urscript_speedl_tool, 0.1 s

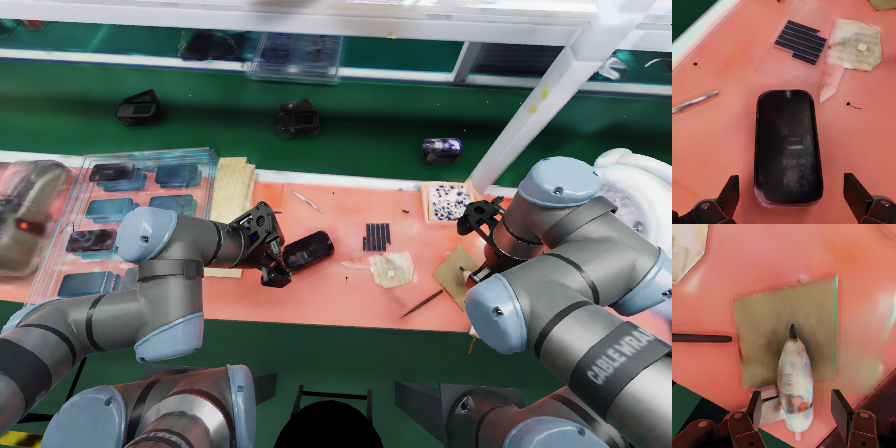R 311 610 154, 11 98 -16, 84 0 54, 62. L -117 603 213, 45 87 21, 42 0 -91, 88. Camera 673, -2 90 43, 100 2 0

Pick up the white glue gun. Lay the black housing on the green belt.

speedl(in_tool([0.032, 0.004, 0.066, 0.00, 0.00, -0.02]), a=5) # right
rq_move(76) # right
speedl(in_tool([0.019, -0.006, 0.066, 0.03, 0.00, -0.03]), a=5) # left
rq_move(0) # left
